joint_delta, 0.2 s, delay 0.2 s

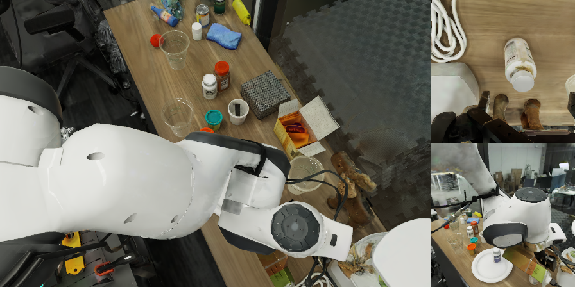R joints -22 33 2 -117 24 168 -45, 622 -228 122, 32 1 -95, 0 100 1, 81. Camera 364 -270 948, 18 38 -91, 90 -43 0

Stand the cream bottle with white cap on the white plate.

R464596539534506566473499
